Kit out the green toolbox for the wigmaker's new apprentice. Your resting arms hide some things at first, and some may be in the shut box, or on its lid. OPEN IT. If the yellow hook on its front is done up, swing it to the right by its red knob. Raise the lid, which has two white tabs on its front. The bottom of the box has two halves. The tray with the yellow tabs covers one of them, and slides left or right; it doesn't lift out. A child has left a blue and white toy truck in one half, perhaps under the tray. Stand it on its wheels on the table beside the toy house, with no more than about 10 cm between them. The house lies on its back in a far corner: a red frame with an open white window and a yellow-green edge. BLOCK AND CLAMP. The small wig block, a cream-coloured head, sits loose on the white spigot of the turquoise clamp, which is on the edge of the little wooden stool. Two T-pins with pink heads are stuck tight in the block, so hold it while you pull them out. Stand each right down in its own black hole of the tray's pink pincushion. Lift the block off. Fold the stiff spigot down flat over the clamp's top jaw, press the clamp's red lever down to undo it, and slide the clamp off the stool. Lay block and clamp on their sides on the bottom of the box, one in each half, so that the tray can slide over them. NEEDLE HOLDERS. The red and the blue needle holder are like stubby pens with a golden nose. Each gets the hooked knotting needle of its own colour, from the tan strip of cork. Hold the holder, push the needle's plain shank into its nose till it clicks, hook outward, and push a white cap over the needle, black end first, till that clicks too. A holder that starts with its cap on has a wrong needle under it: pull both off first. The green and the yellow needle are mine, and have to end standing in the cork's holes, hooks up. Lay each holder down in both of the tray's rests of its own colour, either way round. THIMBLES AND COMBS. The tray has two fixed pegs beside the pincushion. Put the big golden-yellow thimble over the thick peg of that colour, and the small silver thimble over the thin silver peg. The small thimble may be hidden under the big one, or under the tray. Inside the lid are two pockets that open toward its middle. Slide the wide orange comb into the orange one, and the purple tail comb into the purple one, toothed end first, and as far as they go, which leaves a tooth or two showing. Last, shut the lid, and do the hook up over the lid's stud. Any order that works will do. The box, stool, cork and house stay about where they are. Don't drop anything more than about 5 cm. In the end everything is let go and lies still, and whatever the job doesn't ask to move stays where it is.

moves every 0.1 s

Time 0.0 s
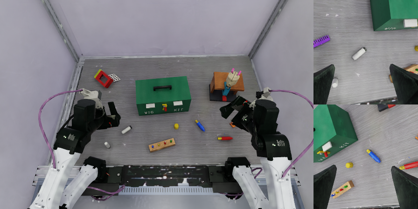C560 R574679341493557582584548474087 L445685339515565575597475503087

R486512495503495498500
R472524490506490496500
R460534495509488495500
R461533506511492497500
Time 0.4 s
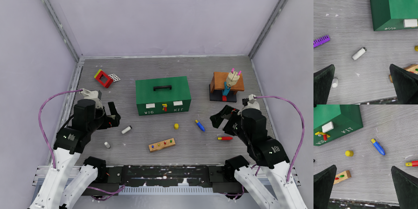C560 R563688336480556580589544492087 L445685339515565575597475503087

R466527523512500499500
R466521530513503502500
R461515533514504504460
R455513532513503506460
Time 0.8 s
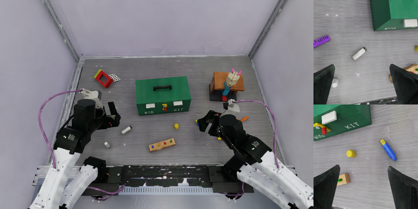C560 R551700340476552582591542501062 L445685339515565575597475503087

R451510531513503507460
R449507530513503509479
R446506530513503510484
R444506530512503510493
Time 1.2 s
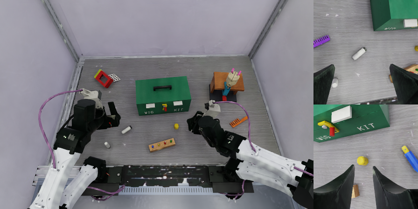C560 R535708347473548583591542506029 L445685339515565575597475503087

R443505531511503510500
R443504532510503511500
R447499532510503511500
R448487533511503513500
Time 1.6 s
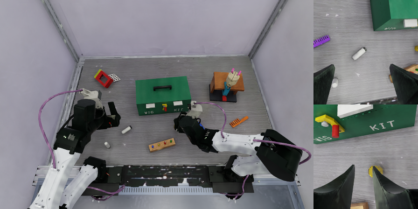C560 R521719353473548583591540507028 L445685339515565575597475503087

R459481528510503512500
R470481521508503510500
R484483513506503508500
R491485508505503506500
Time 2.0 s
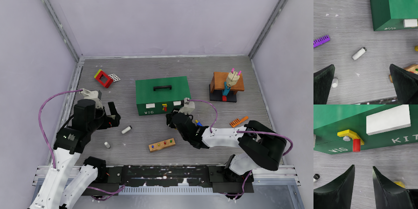C560 R512718359470542586589546509028 L445685339515565575597475503087

R495489505504503505500
R496491504503503504500
R497492503503503503500
R497493503503502502500
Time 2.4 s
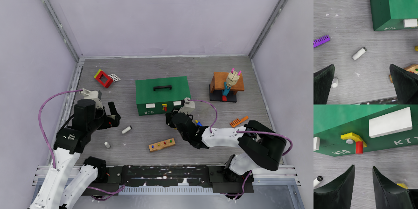C560 R512716359470540587588547508028 L445685339515565575597475503087

R497494503502502502500
R498495503
R499497502
hold
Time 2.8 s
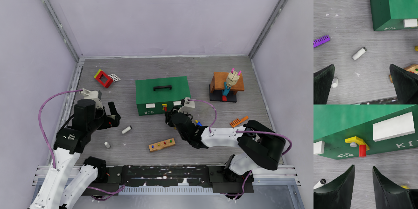C560 R511715360471538588587549508028 L445685339515565575597475503087

hold
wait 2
R496504506
R493507513
R492508517
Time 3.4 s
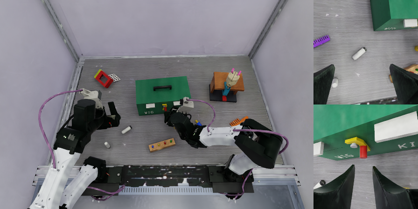C560 R510716361472539588587548507028 L445685339515565575597475503087

R493506517
R496502514
R496500511
R496500509
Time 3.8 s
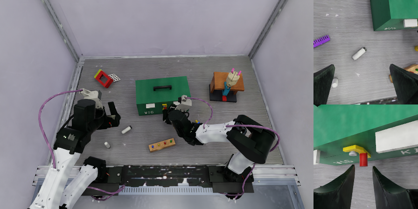C560 R508718365472538588587549506028 L445685339515565575597475503087

R497501508
R499500506
R500500504
R500500503500497498500
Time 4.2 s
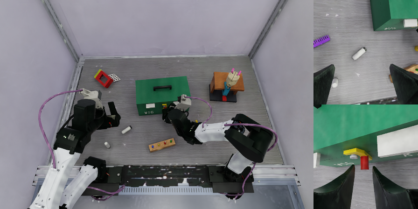C560 R508718366472538588586550506028 L445685339515565575597475503087

R500500503500497498500
R501500503
R501500502
hold
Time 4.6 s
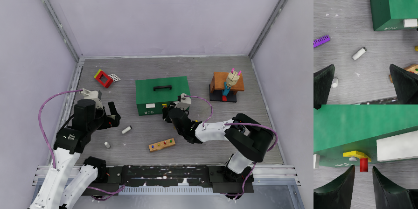C560 R508718367471539588587549507028 L445685339515565575597475503087

hold
hold
hold
hold
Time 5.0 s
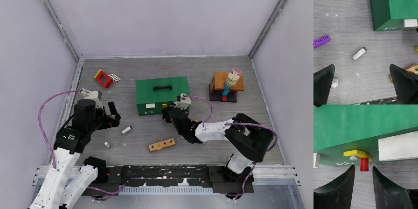C560 R508718367470539587587548509028 L445685339515565575597475503087

R500499500500501501482
R501499500500501501482
R500499500500501501487
R499498500
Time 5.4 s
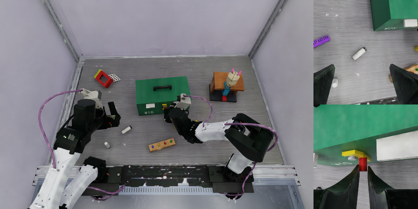C560 R508719367471539587588548508013 L445685339515565575597475503087

R499498500
R499498500
R499498500
R499498500
hold
R500499500
R501499501501501503500
R502499501501501503500
R503500501500500504500
R503501500500500505500
R504501500500500505500
R505502501500500505500
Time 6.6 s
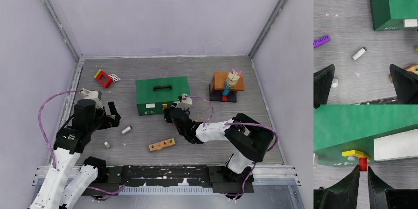C560 R508719367469538587586551508013 L445685339515565575597475503087

R506503501500500504500
R506503501500500504500
R507504501500500503500
R507505501500500503500
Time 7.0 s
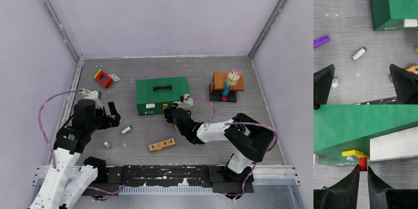C560 R509719367467537587583555508013 L445685339515565575597475503087

R508506501500501503500
R508507501500501503500
R508508501
R509509501500501501500
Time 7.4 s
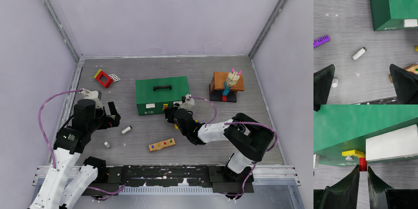C560 R509719367465535587580559508013 L445685339515565575597475503087

R509509501500501501500
R509510501
R509510501
R509511501500502499500
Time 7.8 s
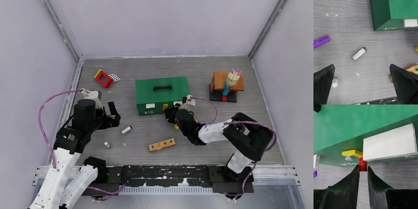C560 R509719367463534587578562509013 L445685339515565575597475503087

R509511501
R509511501
R509510501499502497500
R509510501499502497500
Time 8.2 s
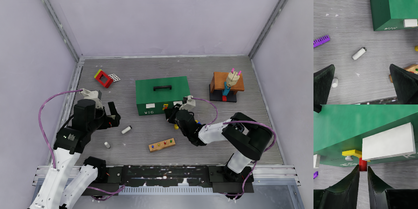C560 R509719367463533587577563509013 L445685339515565575597475503087

R508510501498502497500
R508510501498501496500
R508510501498501496500
R508510501498501496500
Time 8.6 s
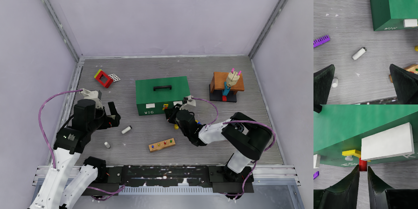C560 R509719367462532587577563510013 L445685339515565575597475503087

R507509501498502496500
R507509501498502495500
R507509500498502495500
R507509500498502495500
R507509501498502495500
R507509501498502495500
R507509500498502495500
R507509500498502495500
R507509500498502495500
R508511501498502495500
R510513502498503495500
R511515502498503495500
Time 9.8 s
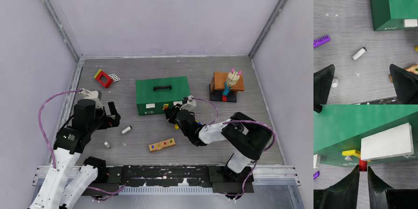C560 R509719367462532587576564510013 L445685339515565575597475503087

R512517502498503495500
R512517502498503494500
R512517502497503494500
R511517502497503493500
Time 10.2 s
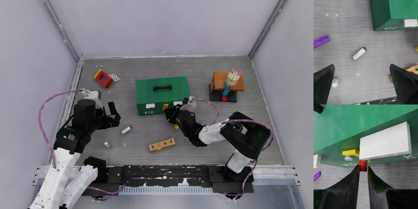C560 R509719367461530587575565511013 L445685339515565575597475503087

R511517502496503493500
R512517502496503492500
R511517502496503492500
R511517502496503492500
R512517502496503492500
R512517502496503492500
R512517502496503492500
R511517502496503492500
R512517502496503492500
R512517502496503492500
R511521502496503492500
R510525502496503492500
R510524502496503492500
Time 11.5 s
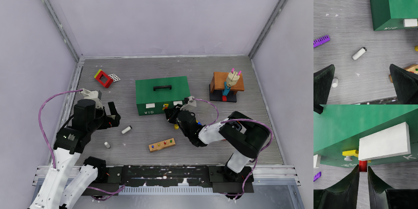C560 R509719367461529587575566511013 L445685339515565575597475503087

R511524501496503492507
R511523500495503491500
R511523499495503491500
R511523499495503491500
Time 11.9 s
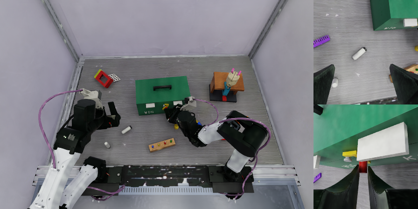C560 R509720368461528588574566512013 L445685339515565575597475503087

R511523499495503491500
R511523499495503491500
R511523499495503490500
R511523499495503490500
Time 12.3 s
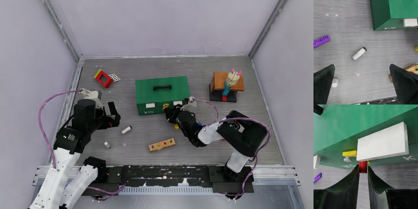C560 R509720368461528588574566512013 L445685339515565575597475503087

R511523499495503490500
R511523499495503490500
R511523499495503490500
R511523499495503490500
R500500500500500500500
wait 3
R500501500501501490514
R500500500502502481509
R499499501504503472506
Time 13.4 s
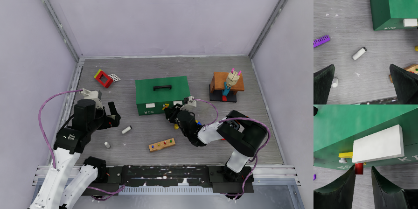C560 R510721369465530589579561510024 L445685339515565575597475503087

R496496499505502468500
R497495496505502465500
R497494494505501465500
R497493493505501464500
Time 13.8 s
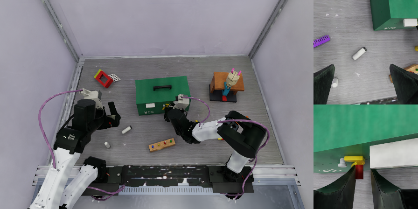C560 R511721370479535591594533508022 L445685339515565575597475503087

R496492493505501465500
R496493494504501464500
R495494494504501465500
R496494493503500474500
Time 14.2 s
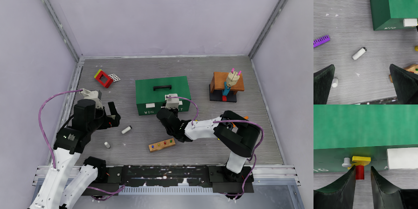C560 R511720370494537593600501506022 L445685339515565575597475503087

R496494493502499484500
R496492493502498492500
R495492493501498495500
R495492494501498496500
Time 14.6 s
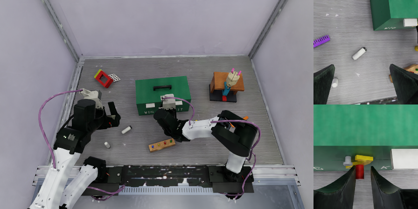C560 R511720370496537593600493507022 L445685339515565575597475503087

R495492494501499497500
R495493494502499498477
R495493496501499500477
R498494499501500501486
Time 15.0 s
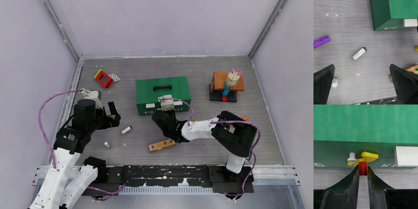C560 R510720369496537593599490508013 L445685339515565575597475503087

R499494500501500501488
R499494500501500501488
R499494500501500501488
R499494500
R499495500
R499495500
R499495500
R499495500501500504490
R500495500501500507490
R501496500500500511490
R501497500500500515490
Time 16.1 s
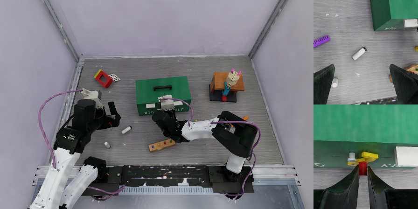C560 R511720368495537593599490509013 L445685339515565575597475503087

R502497501500500520490
R501498503500501525490
R500498504499501528490
R499498504499501530490
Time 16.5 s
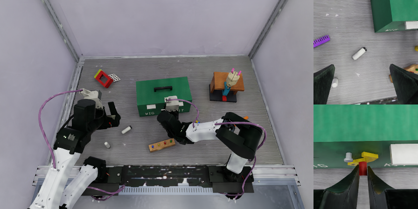C560 R512720367490537592600503509013 L445685339515565575597475503087

R499498504499501531490
R499498505499501532490
R499498505499501531490
R499498505499501531490
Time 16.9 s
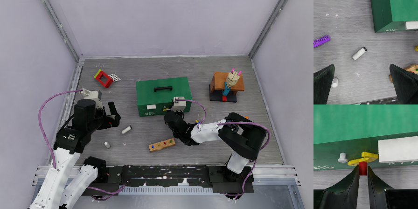C560 R512722367483536592597523509013 L445685339515565575597475503087

R499497505499501529490
R499497505499501528490
R499497505499501526490
R499496505499501524490
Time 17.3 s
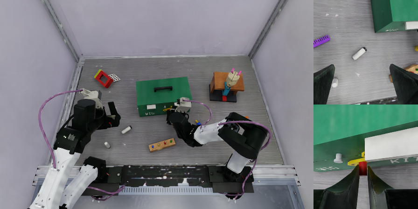C560 R513722367477535591592539508013 L445685339515565575597475503087

R498496505500501520490
R498495505500501517490
R498495505500502514490
R498495505501502513490
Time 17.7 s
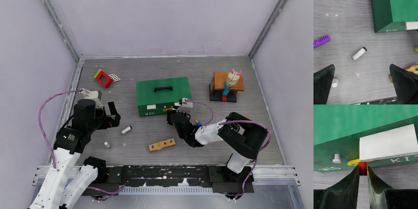C560 R513723367476534591590543508013 L445685339515565575597475503087

R498495505501501513490
R497494505501501512490
R497494505501501510490
R496493505502501508490
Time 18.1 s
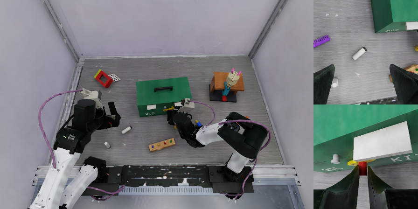C560 R513723367474534590587549507013 L445685339515565575597475503087

R496493505502501506490
R496493505502501504490
R496493505502501503490
R496493505502501502490
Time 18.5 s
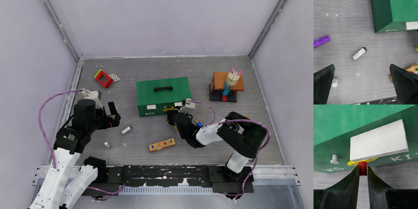C560 R513723367473533590586551506013 L445685339515565575597475503087

R497493505502501502490
R497493505
R499495502502500501515
R500497500502500501515
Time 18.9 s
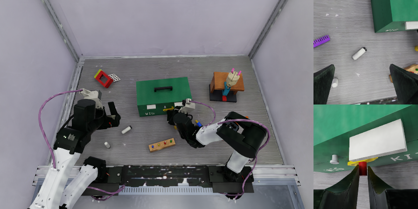C560 R512722368474531591584554506019 L445685339515565575597475503087

R500497500502500501514
R501507494499498496500
R501508494499498495500
R501508494499498495500
R504504483499498495500
R508501471499498495500
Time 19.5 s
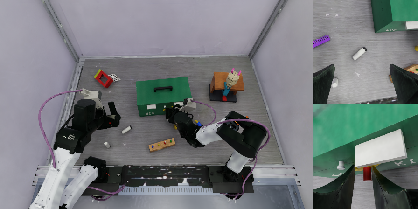C560 R513720369475528593582557505026 L445685339515565575597475503087

R518496464499498495500
R526496459497496493500
R532501461495495491500
R535511463493495487500
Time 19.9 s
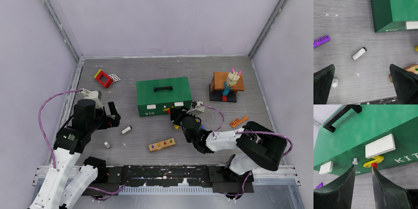C560 R519708362475519595577564507026 L445685339515565575597475503087

R537520462491494482500
R538524461489494479500
R539524461488493476535
R540525461487493473535
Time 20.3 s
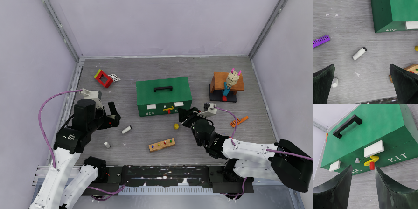C560 R528698356476516596575566507048 L445685339515565575597475503087

R538529465485492465525
R536534469483492458500
R514535488481491447500
R497531505480490440500
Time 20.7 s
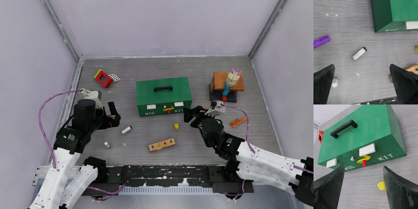C560 R534692354479524595585553505061 L445685339515565575597475503087

R480539517479489441500
R475546519480489446500
R488544509483490457500
R497532500487491468500
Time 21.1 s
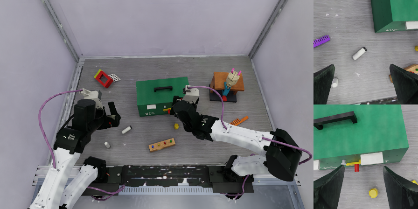C560 R523697364488542590598518504061 L445685339515565575597475503087

R506524492490492476500
R510523487491493480500
R513525485491493482500
R513525485491494483500
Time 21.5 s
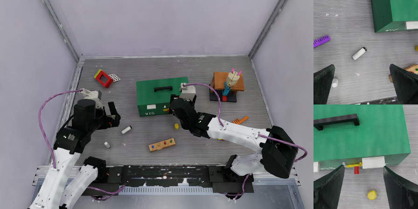C560 R522697365489542590599514505061 L445685339515565575597475503087

R512525484491494483500
R512525484491494484500
R511524485491494485500
R510522487492496487500
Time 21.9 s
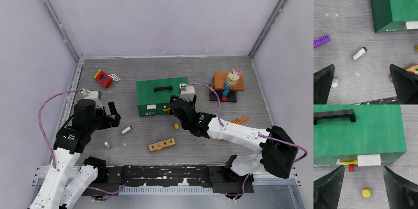C560 R524699364491545589600507507061 L445685339515565575597475503087

R508519488492496490500
R506516490494497493500
R504512492495498496500
R502508495497499498500
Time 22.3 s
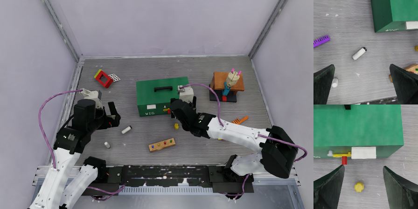C560 R526702362492550586600500509061 L445685339515565575597475503087

R500504497
R499502499
hold
hold
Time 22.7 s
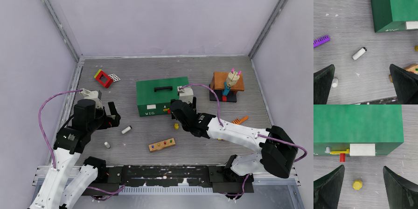C560 R526703361492552585599499510061 L445685339515565575597475503087

hold
R499498501
R499498501
R499498501
R499498501
R499498501
R499498501
R498502509
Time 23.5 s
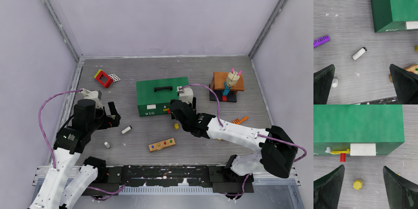C560 R526703361492552585599499510061 L445685339515565575597475503087

R496506517
R496508520
R498508520
R499502517
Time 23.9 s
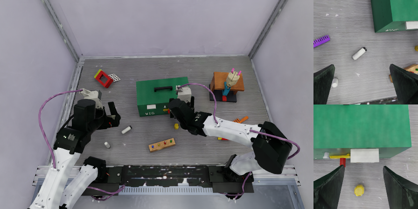C560 R525707365492553585600500509061 L445685339515565575597475503087

R498497514
R498497512
R499498511
R500497509
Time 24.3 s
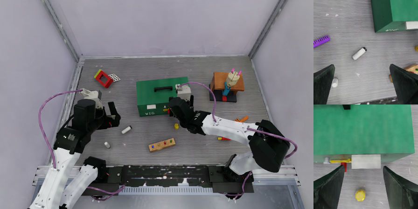C560 R524708367492552585600501509061 L445685339515565575597475503087

R501496507
R501495506
R501495506
R501495506
